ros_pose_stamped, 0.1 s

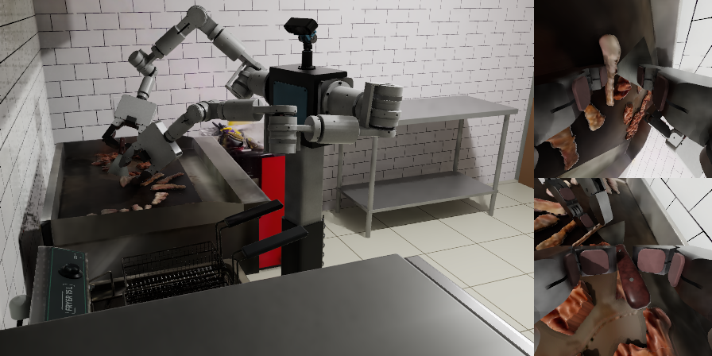R 645 -418 451, 60 49 -64, 78 -56 29, 0. L 653 -293 409, 31 -71 -63, 25 -58 78, 71. Base. Camera 1293 1547 1069, -54 -77 -34, -81 58 0
right_pose: {position: {x: 0.6450, y: -0.4178, z: 0.4513}, orientation: {x: -0.776, y: -0.465, z: -0.421, w: 0.063}}
right_gripper: {position: 0.0000}
left_pose: {position: {x: 0.6530, y: -0.2932, z: 0.4085}, orientation: {x: 0.884, y: 0.185, z: 0.088, w: 0.421}}
left_gripper: {position: 0.0708}
base: {forward: 0.0000, left: 0.0000, turn_left: 0.000}

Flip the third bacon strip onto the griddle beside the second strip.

right_pose: {position: {x: 0.6428, y: -0.4153, z: 0.4525}, orientation: {x: -0.778, y: -0.458, z: -0.424, w: 0.076}}
left_pose: {position: {x: 0.6516, y: -0.2908, z: 0.4076}, orientation: {x: 0.884, y: 0.185, z: 0.087, w: 0.420}}
left_gripper: {position: 0.0707}
